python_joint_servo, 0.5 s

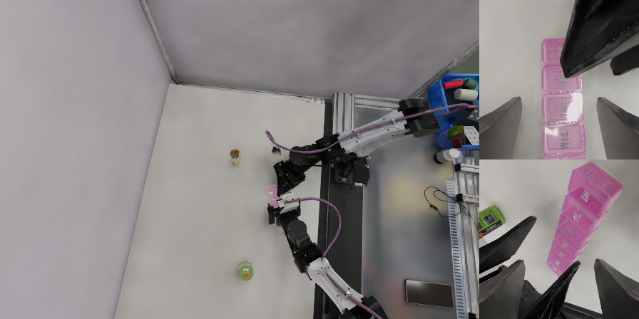R joints 21 65 26 -8 -13 75, 242 -135 76, 53 45 -71, -54 -46 -70, 61. L joints -54 105 46 34 10 4, 255 -88 60, 38 -81 -44, -91 -42 0, 64. Camera 384 42 1044, 3 -27 -96, -99 -14 0
right.servo_j([0.370, 1.142, 0.449, -0.143, -0.234, 1.315])
right.gripper.move(0.061)
left.servo_j([-0.951, 1.831, 0.800, 0.596, 0.171, 0.062])
left.gripper.move(0.064)

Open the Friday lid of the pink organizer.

right.gripper.move(0.060)
left.servo_j([-0.971, 1.917, 0.771, 0.700, 0.130, 0.040])
left.gripper.move(0.056)
